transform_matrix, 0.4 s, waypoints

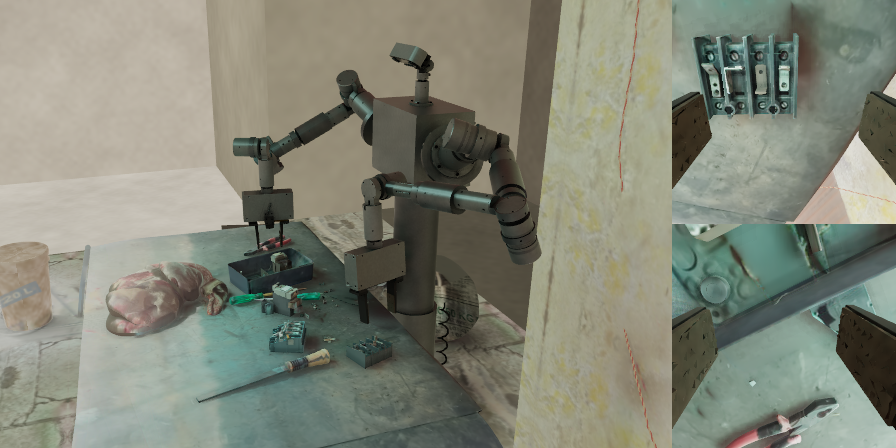R 390 -111 94, -1 -1 -100, 98 -18 -1, 61. L 270 440 107, -3 11 -99, -95 -31 0, 77. Camera 849 1741 846, -32 -88 -34, -94 34 0
right matrix: 0.177 0.984 -0.013 0.390 0.984 -0.177 -0.005 -0.111 -0.007 -0.012 -1.000 0.094; gripper: 0.061
left matrix: 0.311 -0.950 -0.035 0.270 -0.943 -0.313 0.113 0.440 -0.118 -0.002 -0.993 0.107; gripper: 0.077

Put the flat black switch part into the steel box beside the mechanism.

right matrix: -0.298 0.955 -0.012 0.436 0.955 0.298 -0.002 -0.132 0.002 -0.013 -1.000 0.074; gripper: 0.060
left matrix: 0.312 -0.949 -0.035 0.270 -0.943 -0.314 0.113 0.440 -0.118 -0.002 -0.993 0.107; gripper: 0.078
